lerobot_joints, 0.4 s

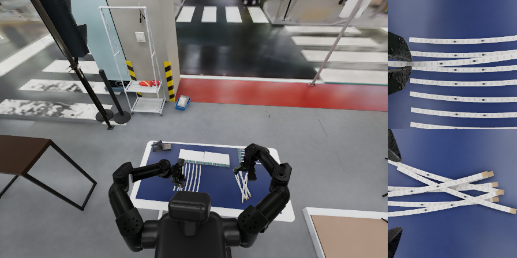R joints -84 -54 95 -65 58 -70 30, 446 -394 61, 0 0 -100, -1 100 0, 95. L joints -81 37 -101 -99 152 33 69, 372 90 59, 0 0 -100, -18 -98 0, 9. Camera -124 -23 1308, 65 0 -76, -2 -100 -2
{"right_j1.pos": -83.6, "right_j2.pos": -53.6, "right_j3.pos": 95.2, "right_j4.pos": -64.8, "right_j5.pos": 58.2, "right_j6.pos": -70.0, "right_j7.pos": 29.6, "right_grip.pos": 100, "left_j1.pos": -80.7, "left_j2.pos": 37.5, "left_j3.pos": -100.8, "left_j4.pos": -98.9, "left_j5.pos": 151.5, "left_j6.pos": 32.6, "left_j7.pos": 69.3, "left_grip.pos": 9}

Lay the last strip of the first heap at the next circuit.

{"right_j1.pos": -83.6, "right_j2.pos": -53.6, "right_j3.pos": 95.2, "right_j4.pos": -64.8, "right_j5.pos": 58.2, "right_j6.pos": -70.0, "right_j7.pos": 29.6, "right_grip.pos": 100, "left_j1.pos": -79.8, "left_j2.pos": 17.4, "left_j3.pos": -103.1, "left_j4.pos": -88.6, "left_j5.pos": 154.8, "left_j6.pos": 26.0, "left_j7.pos": 70.5, "left_grip.pos": 4}
